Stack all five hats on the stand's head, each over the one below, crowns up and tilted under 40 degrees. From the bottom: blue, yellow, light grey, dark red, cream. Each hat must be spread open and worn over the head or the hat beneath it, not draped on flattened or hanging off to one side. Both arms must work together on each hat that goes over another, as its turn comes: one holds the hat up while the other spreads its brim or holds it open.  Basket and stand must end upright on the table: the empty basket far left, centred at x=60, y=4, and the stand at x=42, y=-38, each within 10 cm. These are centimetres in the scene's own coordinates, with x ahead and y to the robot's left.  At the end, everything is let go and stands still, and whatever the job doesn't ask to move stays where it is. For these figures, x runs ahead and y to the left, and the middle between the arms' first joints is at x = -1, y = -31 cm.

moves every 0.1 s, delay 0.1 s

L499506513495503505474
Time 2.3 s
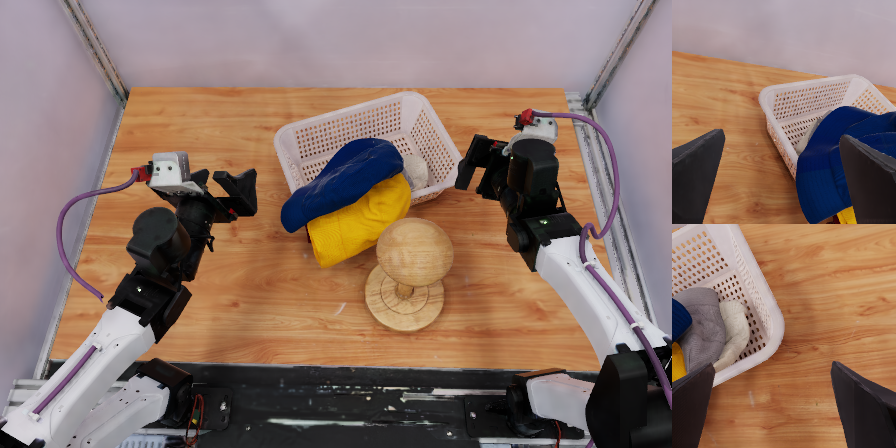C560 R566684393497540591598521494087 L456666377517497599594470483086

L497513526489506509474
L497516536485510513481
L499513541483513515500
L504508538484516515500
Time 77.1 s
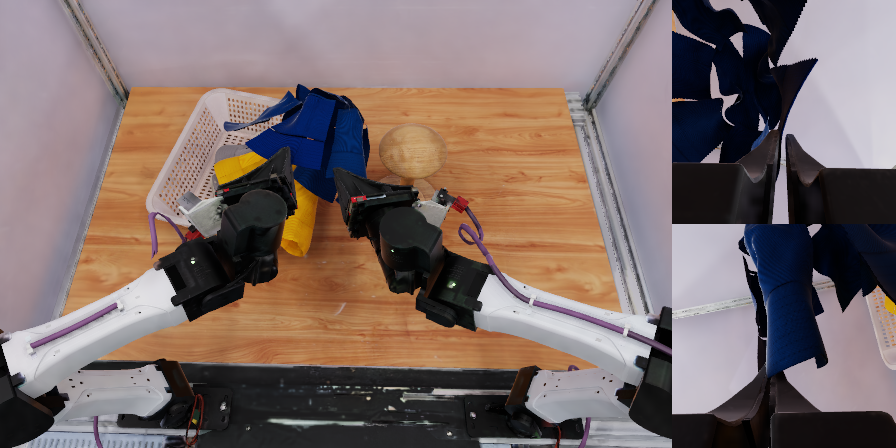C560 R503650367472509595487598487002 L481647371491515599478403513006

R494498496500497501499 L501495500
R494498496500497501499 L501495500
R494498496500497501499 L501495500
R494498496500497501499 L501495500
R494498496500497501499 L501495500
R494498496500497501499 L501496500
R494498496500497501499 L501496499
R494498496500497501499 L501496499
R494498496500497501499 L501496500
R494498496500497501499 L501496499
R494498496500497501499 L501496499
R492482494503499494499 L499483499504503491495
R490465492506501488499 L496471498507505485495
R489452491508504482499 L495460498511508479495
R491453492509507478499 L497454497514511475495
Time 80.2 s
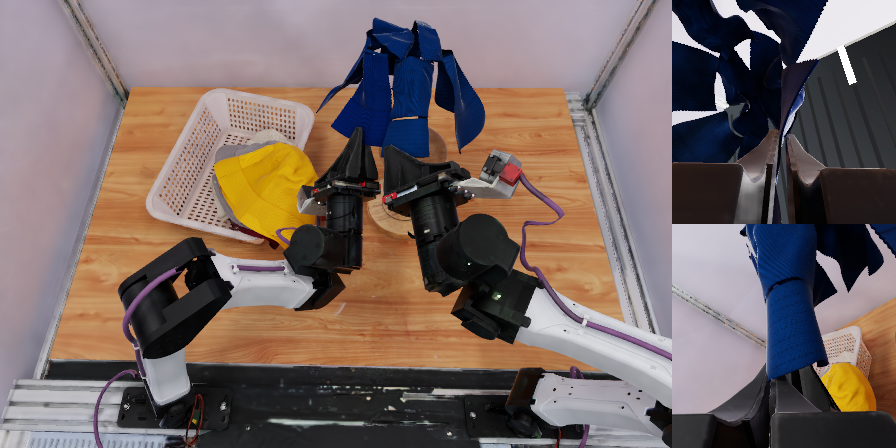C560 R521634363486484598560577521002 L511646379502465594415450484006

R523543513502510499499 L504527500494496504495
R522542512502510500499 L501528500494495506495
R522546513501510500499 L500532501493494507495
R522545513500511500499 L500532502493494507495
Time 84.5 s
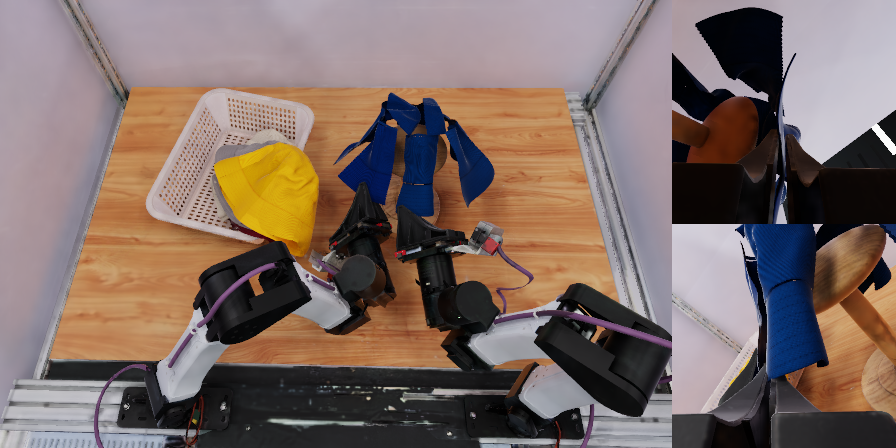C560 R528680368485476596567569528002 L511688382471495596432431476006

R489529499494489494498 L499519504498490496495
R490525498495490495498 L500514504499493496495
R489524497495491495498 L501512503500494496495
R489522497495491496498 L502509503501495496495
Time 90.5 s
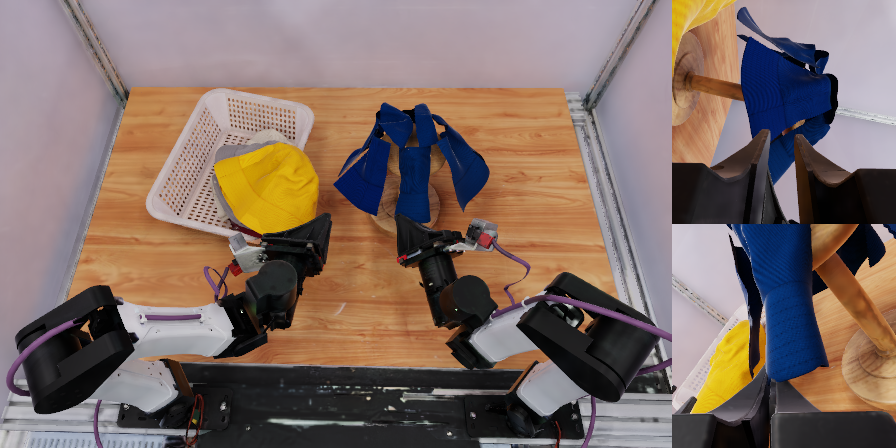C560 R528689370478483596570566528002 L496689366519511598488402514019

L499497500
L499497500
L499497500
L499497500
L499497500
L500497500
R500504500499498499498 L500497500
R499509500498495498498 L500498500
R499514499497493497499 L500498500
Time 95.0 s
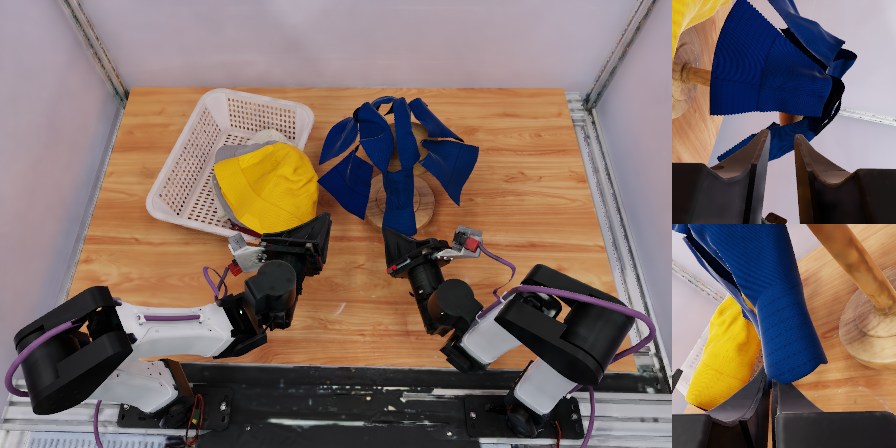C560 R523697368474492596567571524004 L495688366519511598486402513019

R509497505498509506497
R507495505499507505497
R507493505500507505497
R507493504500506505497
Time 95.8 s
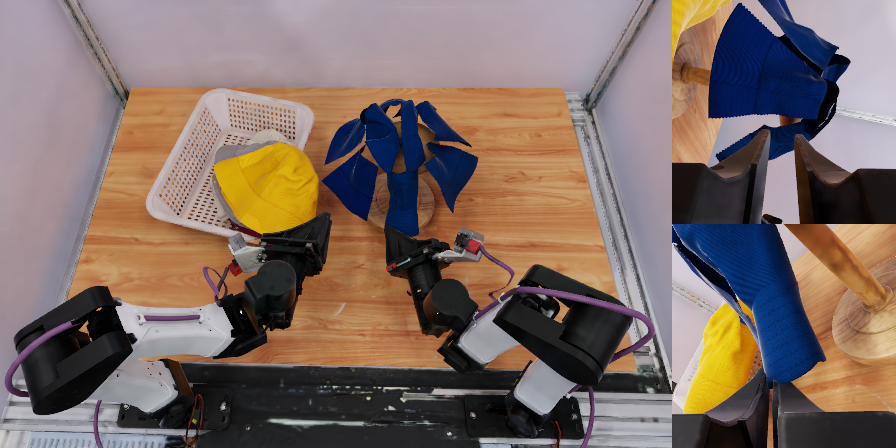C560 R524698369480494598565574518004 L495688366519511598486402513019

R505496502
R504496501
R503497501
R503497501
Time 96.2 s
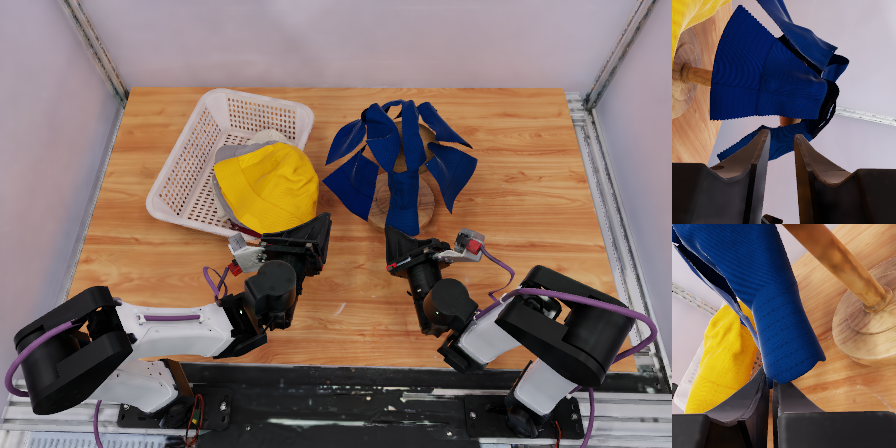C560 R525698369481494598564575517005 L495688366519511598486402513019

R503497501
R502497501
R502497501
R502497501
R502497501
R502497501
R501497501
R501498500
R501498500
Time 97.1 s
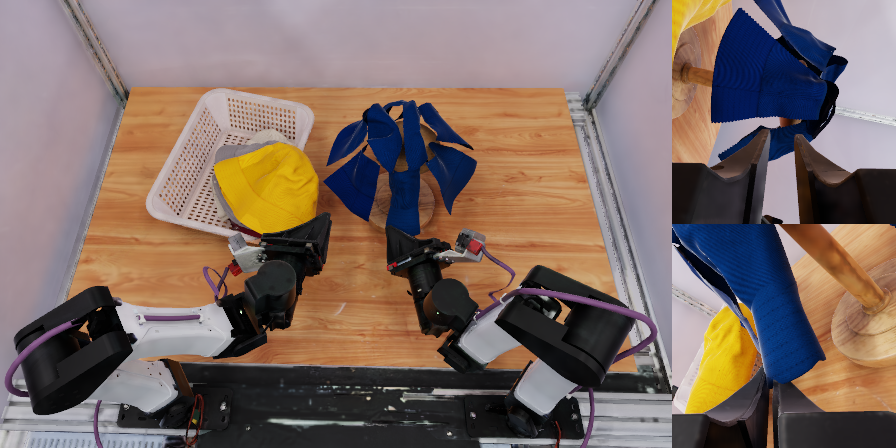C560 R525697369481494598564575517005 L495688366519511598486402513019

hold
hold
hold
hold
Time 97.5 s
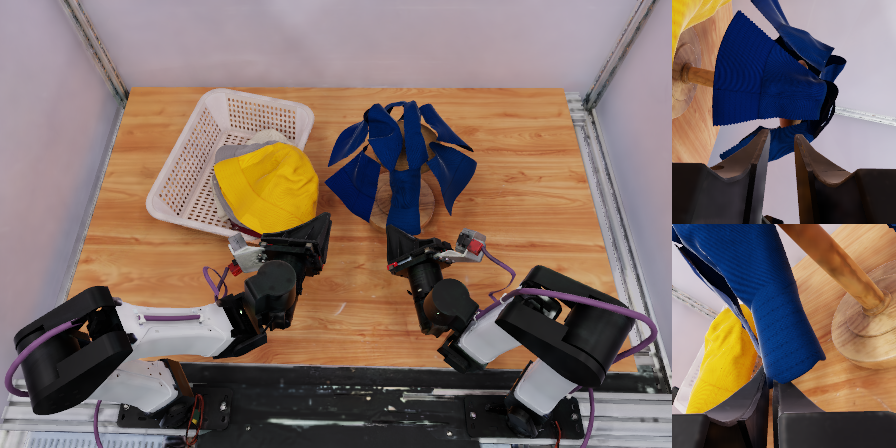C560 R525697369482493598564575517005 L495688366519511598486402513019

hold
hold
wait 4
R502500500500500502496
R504500500500500503496
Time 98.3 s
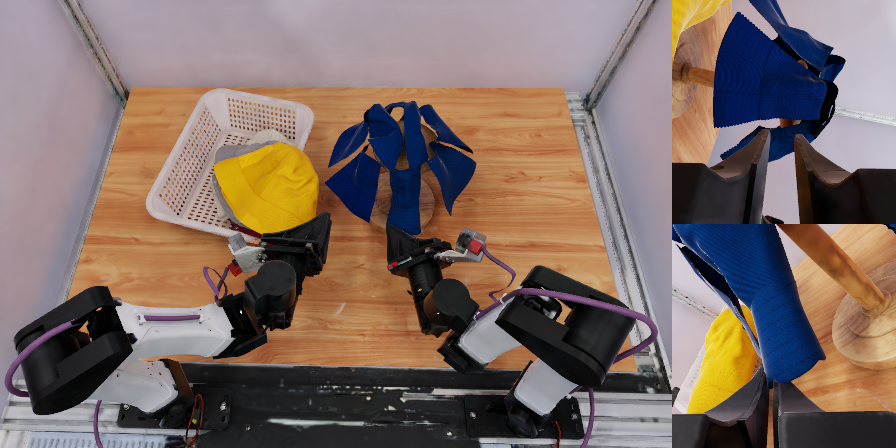C560 R525697369482493598564575517005 L495688366519511598486402513019

R506500500500500504496
R508501500500500505496
R506502499499499504516
R502502498499498504516
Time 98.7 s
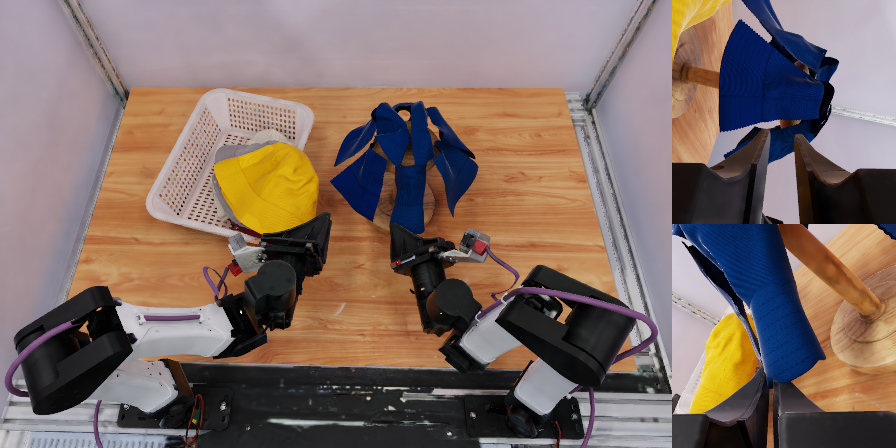C560 R528696370485492598563576516006 L495688366519511598486402513019

R499501498500497503513
R493497497501495503500
R490496496502494502500
R490496496502493502500
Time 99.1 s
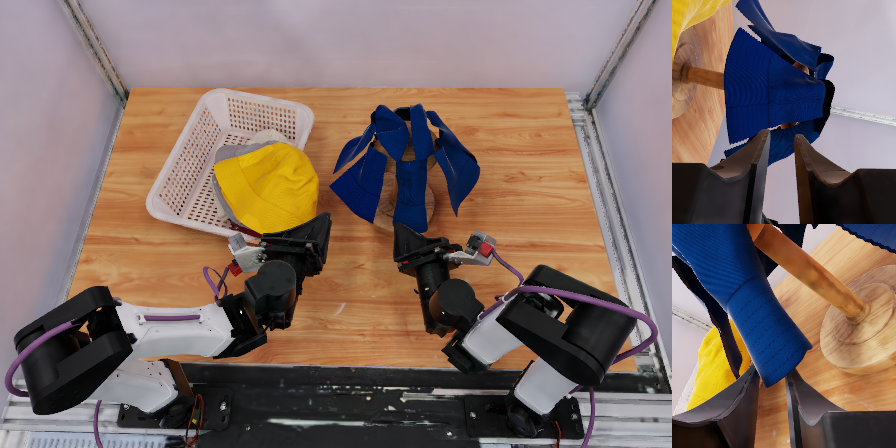C560 R530698370488494599562577512020 L495688366519511598486402513019

R490496496502494501500
R491496497502494501500
R493495498502495501500
R495496490499496500500
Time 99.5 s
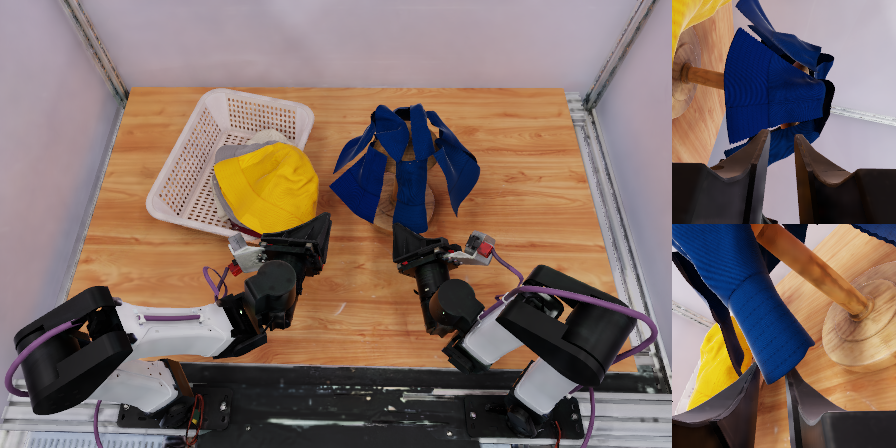C560 R529698370486494599562577514020 L495688366519511598486402513019

R499497483497498498500
R501499484496499498500
R502505484494500496500
R504514486492502493500
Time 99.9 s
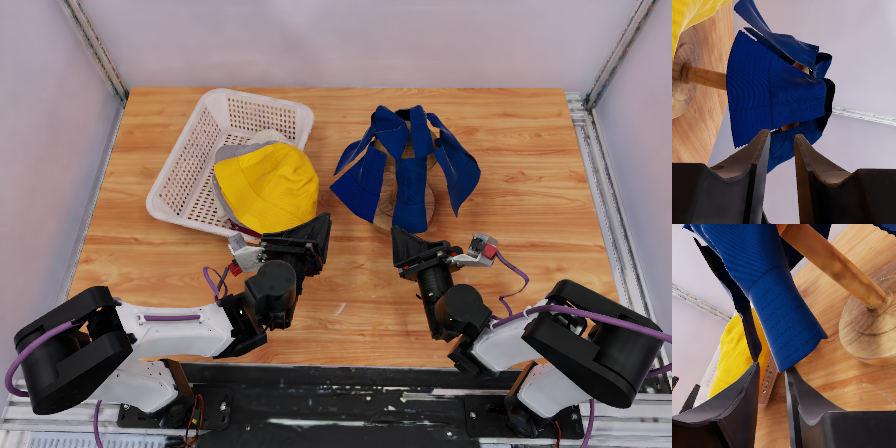C560 R528693366481492598559579518020 L495688366519511598486402513019

R505518485491503492500
R505516489492503493500
R507516492493504493500
R507517493493504492500
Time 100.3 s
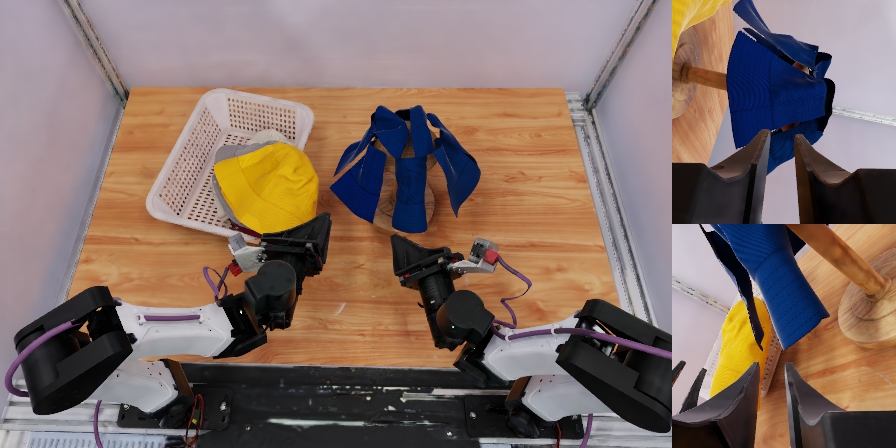C560 R528694362479496598560578516020 L495688366519511598486402513019

R507516491493503493500
R506513491494503493500
R507513491494503493500
R506514492494503493500
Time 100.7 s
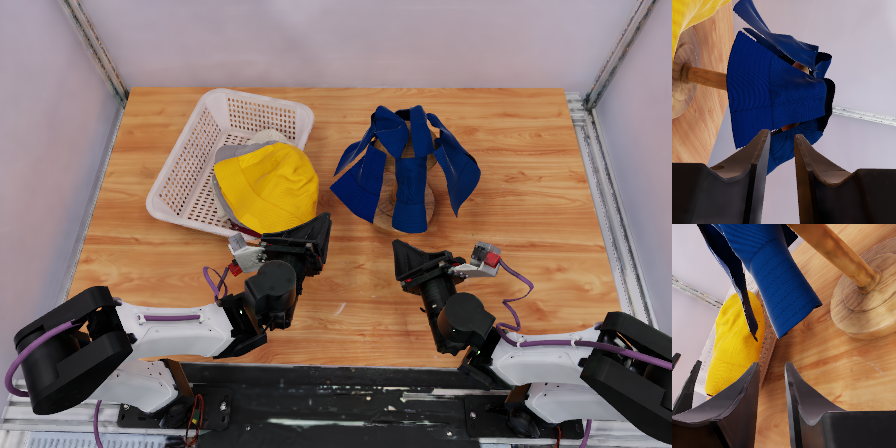C560 R528694359479500598562577513020 L495688366519511598486402513019

R506515495494503494500
R506514498495504494500
R506513499496504495500
R505511500497504495500
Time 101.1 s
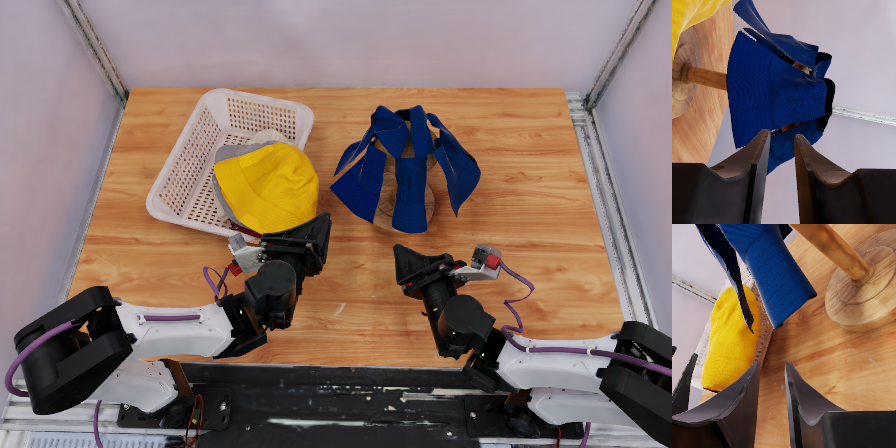C560 R529696358479503598563577511020 L495688366519511598486402513019

R504508500498503496500
R503507500499503497500
R502505500499502498500
R501503500
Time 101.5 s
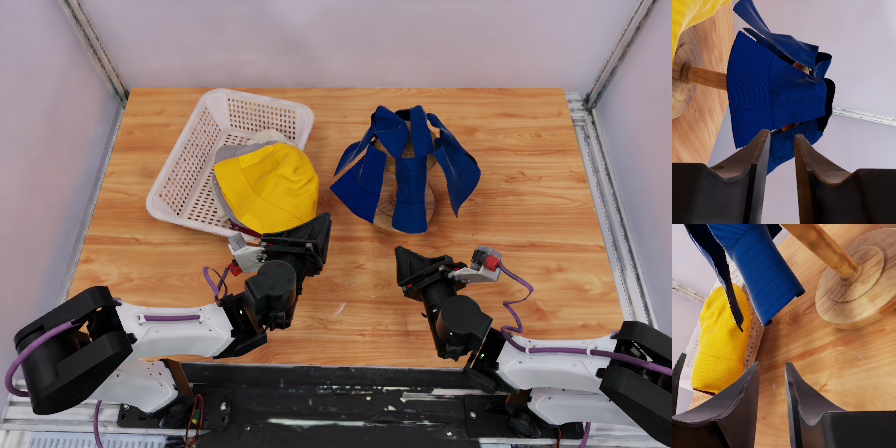C560 R530698358482506598566575508020 L495688366519511598486402513019

hold
hold
hold
hold
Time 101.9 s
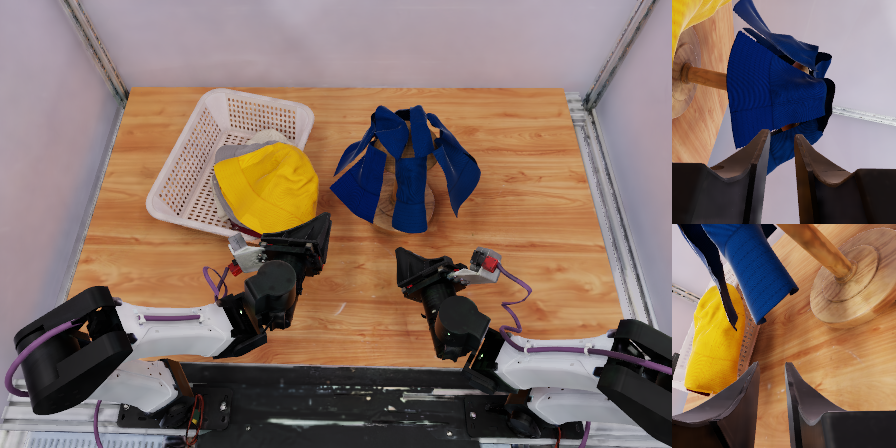C560 R530698358483506598567574507020 L495688366519511598486402513019

R500488496502497492500 L488490497499499508539
R501476492503494485500 L477480494497497516539
R502465489505491478500 L466470491495496523528
R499460488505489474500 L462469492494495528500
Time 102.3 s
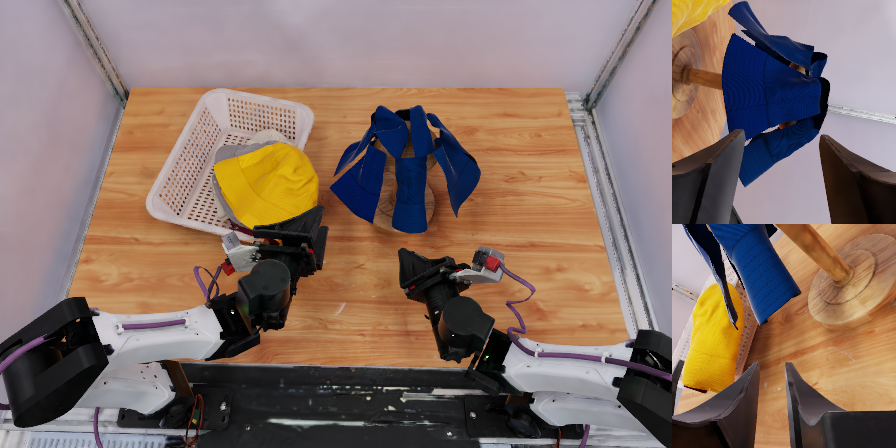C560 R532695356482505598570571509020 L492683364519511598490401513057

R497467488504488468500 L459481494491494535500
R496476486502488464500 L457494494488493540500
R497477486502487463500 L452503497486493542500
R497475485503487463500 L447504497486493541500
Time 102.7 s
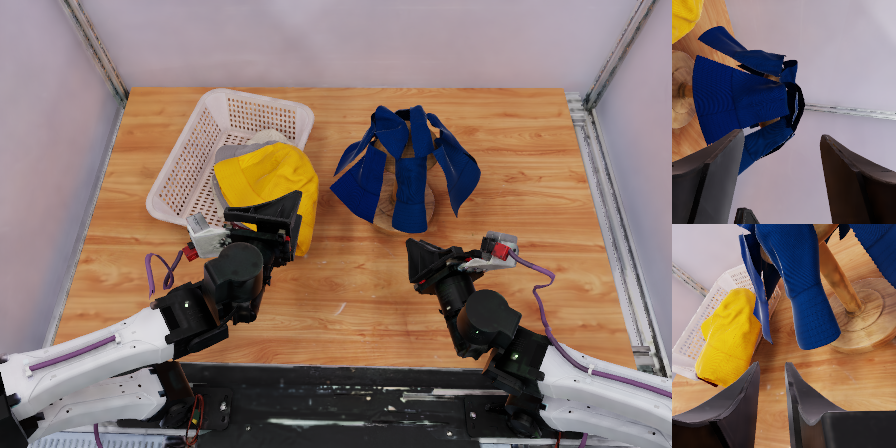C560 R532680353476502597581556519020 L483668361514516598509402515058

R498474486503487465500 L442512501486494539500
R499474486504488467500 L442519502485495536500
R499481489503490473500 L455521502487497529500
R500490492502493481500 L459521502486500526500
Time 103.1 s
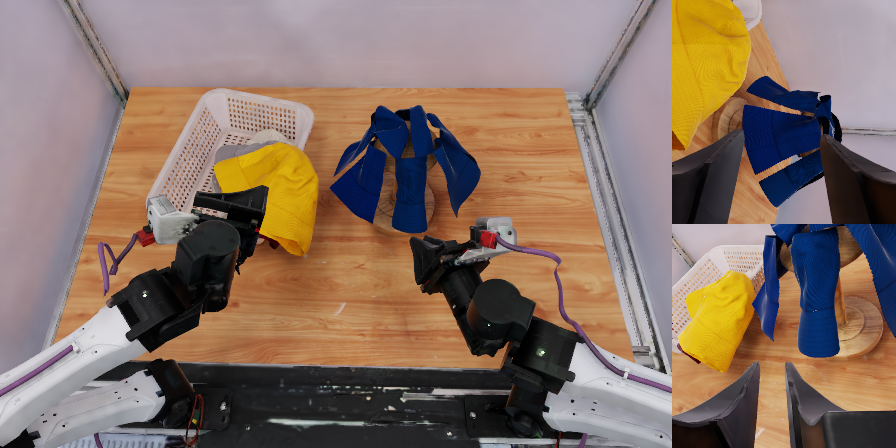C560 R532671349468507594591531529020 L467668362500528596535410526058

R499497495501495488500 L461519502486501524500
R498498497501496493500 L462514504488501521500
R497494498501496497500 L461512503488501520500
R497491498501496499500 L461511503488502520500
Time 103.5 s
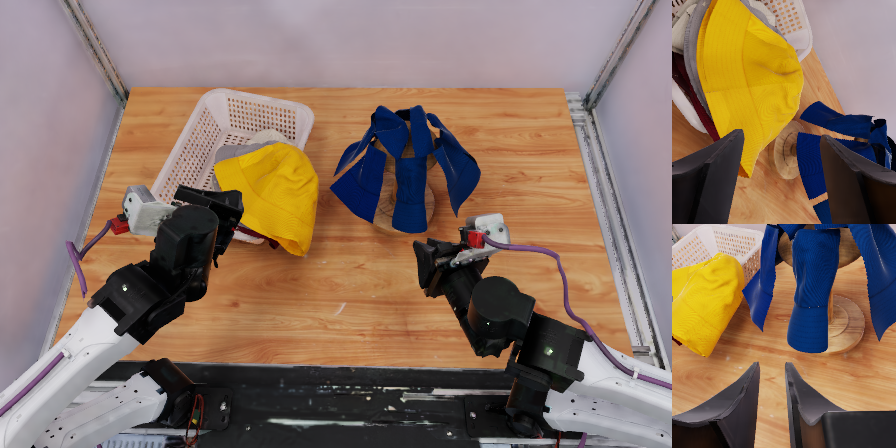C560 R533672348467511594593518531020 L453674364489539592553424538058

R496490498501497500500 L464509504489502519500
R497489499502498501500 L463508504489502519500
R498490500 L463508505488503520500
R498495500 L465506505490503518500
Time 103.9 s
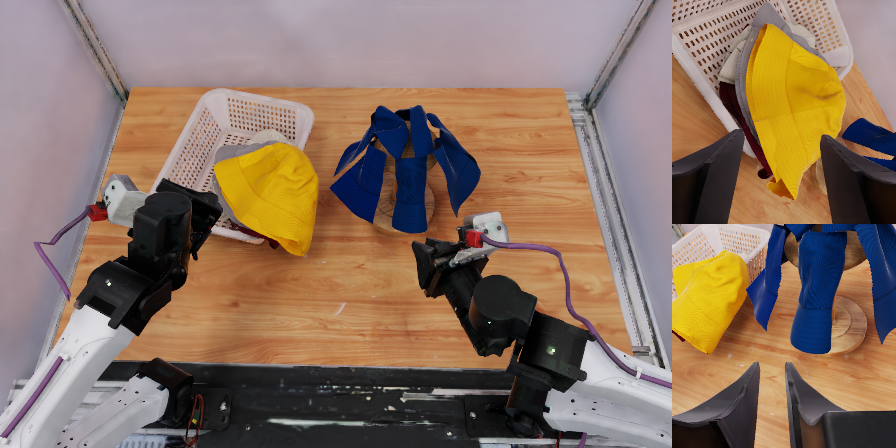C560 R532671348464511593593517534020 L442677365482544588562436545058

R499497500 L463508507489503519500
R499497500 L463512508488503519500
R499497500 L467510508489503517500
R499497500 L468513512488504517500
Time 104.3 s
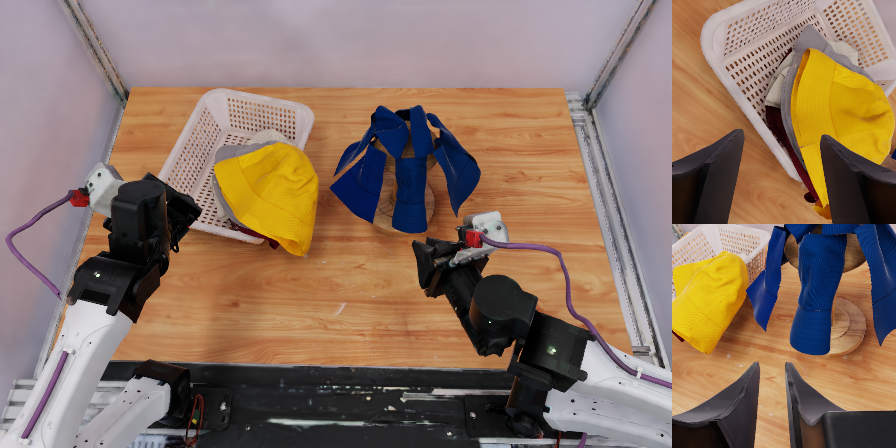C560 R532670348464511593593516534020 L430680366473550582571453552058

R499497500 L470515516488505517500
R500498501 L475511517491505515500
L476515521491505515500
L480515521491506514500
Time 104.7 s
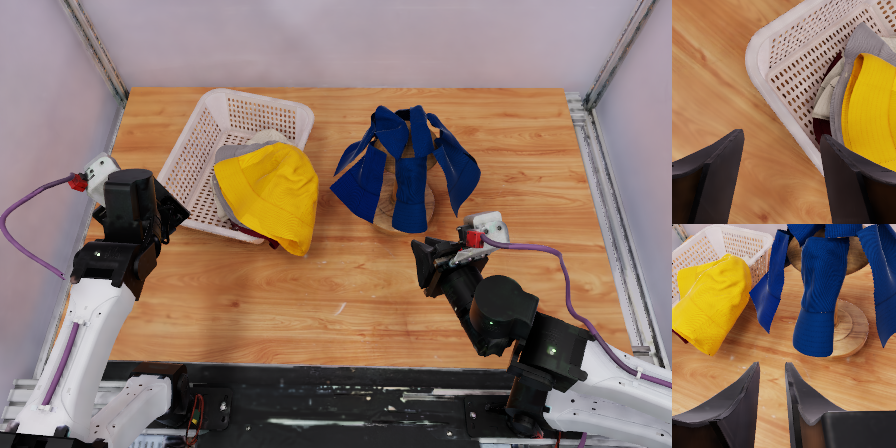C560 R532669347464510593592518534020 L421689369467558574579475555058

L479515522492505513500
L483510517495503509500
L485507515496503508500
L486504514498502507500
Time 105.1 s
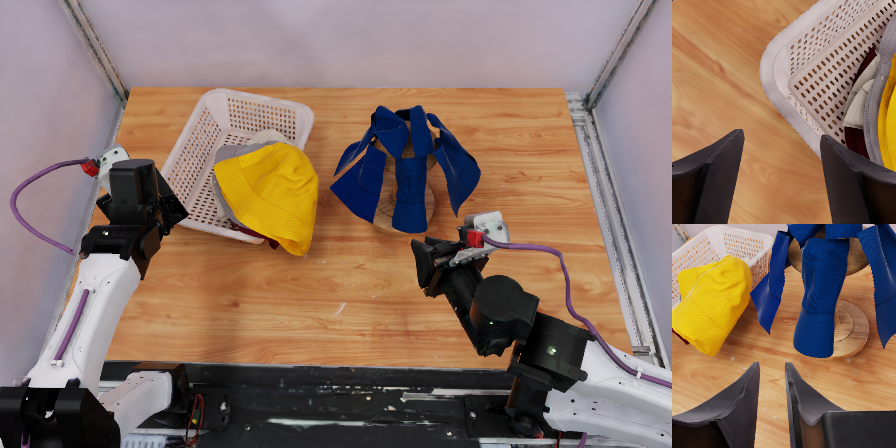C560 R532669347464510593592518534020 L417695373465562570583487554058

L486507514497502507500
L487507513497501506500
L488505512498500505500
L488503511499500505500
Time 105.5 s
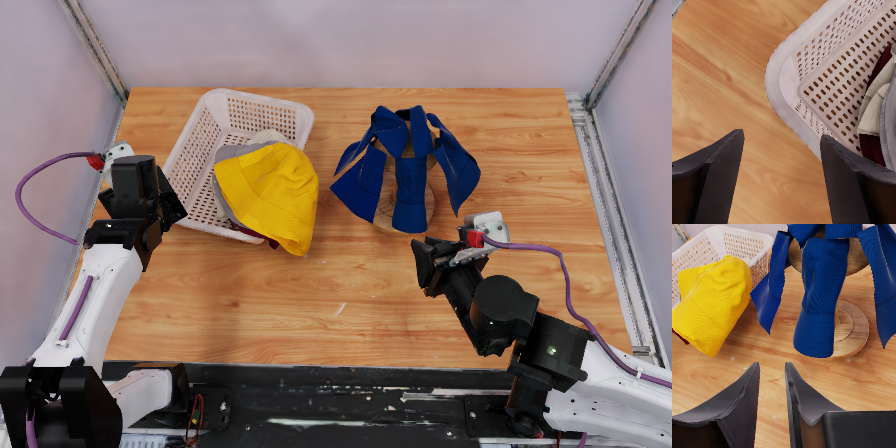C560 R532669347464510593592518534020 L415698375463563568586495551058

L488503510499500505500
L487502510499499505500
L487503509498499504500
L488501508499498503500
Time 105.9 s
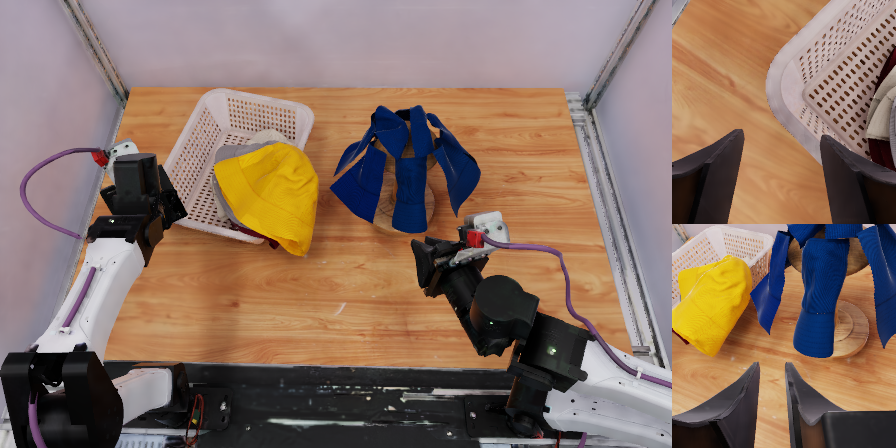C560 R532669347464510593592518534020 L413700377463564567587499549058

L489498507500498503500
L491494507502498502500
L492493507503498502500
L492493506503497502500
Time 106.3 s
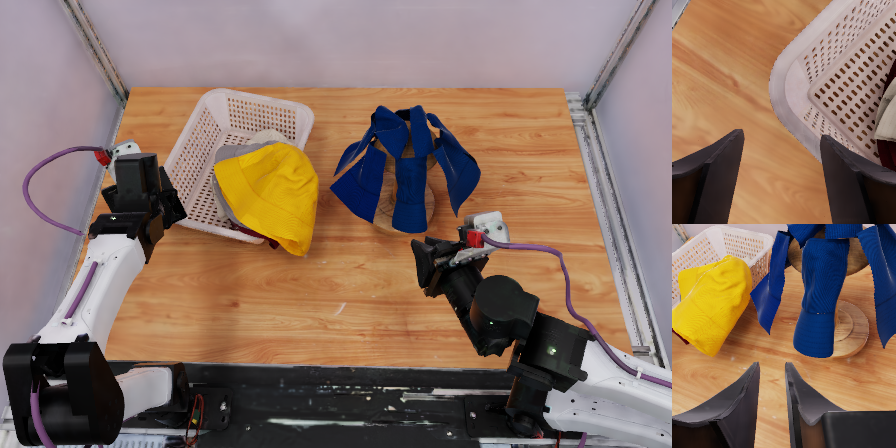C560 R532669347464510593592518534020 L413701377462565566587501549058

L492494506502497501500
L493495505502497501500
L494495504502498501500
L496496502
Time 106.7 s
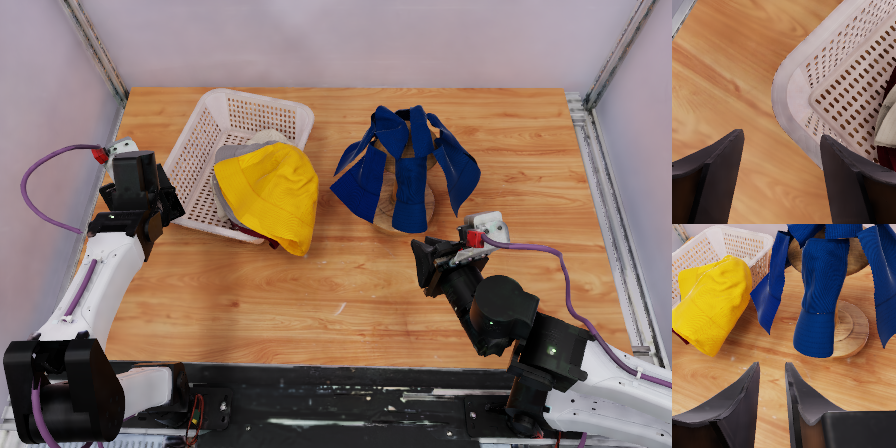C560 R532669347464510593592518534020 L411701378461564566586501550058

L498497501
L499498500
hold
hold
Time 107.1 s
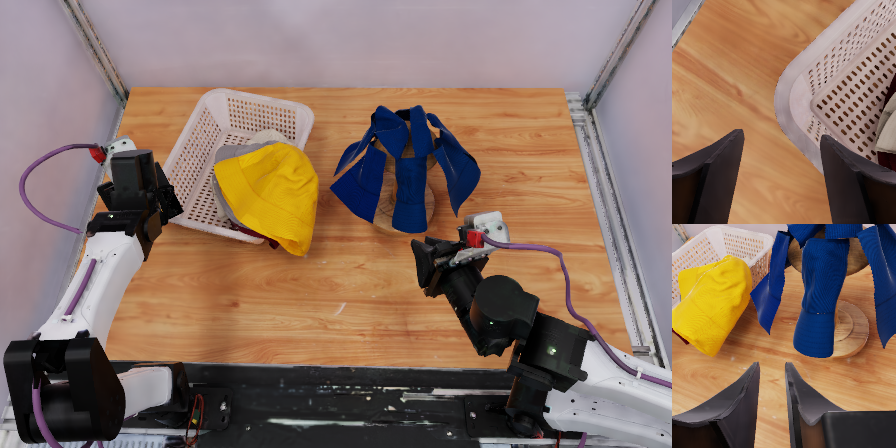C560 R532669347464510593592518534020 L411700378460563567586501551058

hold
L497508504
L494517509
L494517509
L495525508498502500500
L497529505497503499500
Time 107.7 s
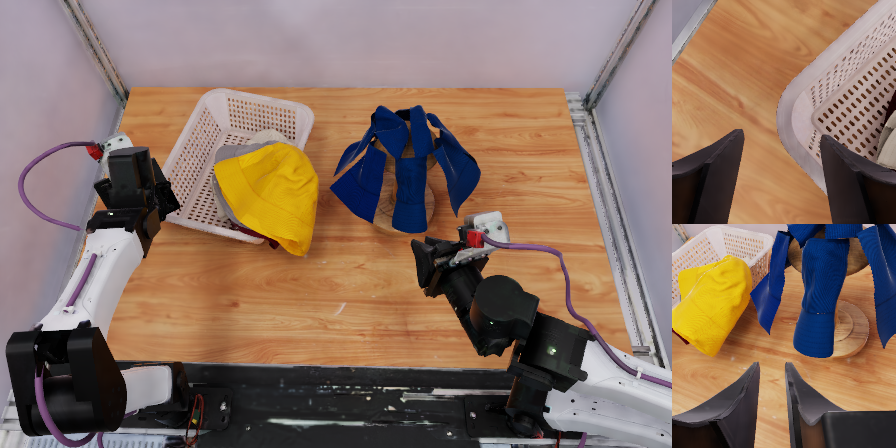C560 R532669347464510593592518534020 L408701382458560568585501552058

L498531504497503499500
L500530501496503498500
L502527500496504498500
L503525500497504498500
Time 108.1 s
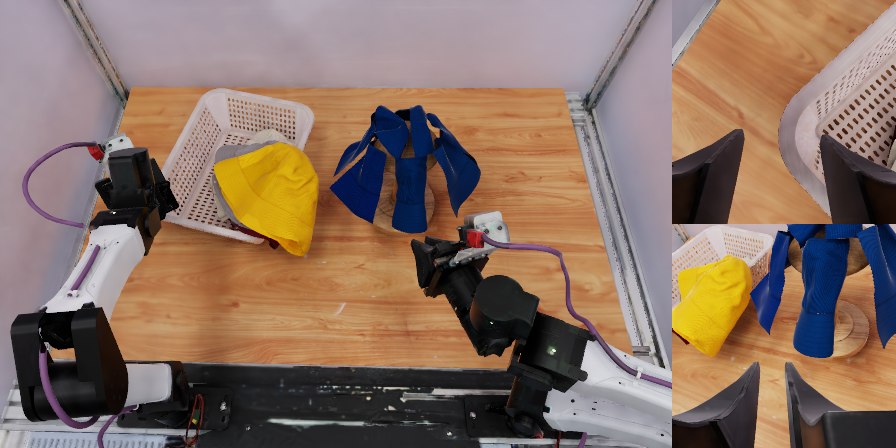C560 R532669347464510593592518534020 L406704384458560568585502552058

L502526499497503498500
L503528498496503497500
L503528497495503497500
L502526498496503497500
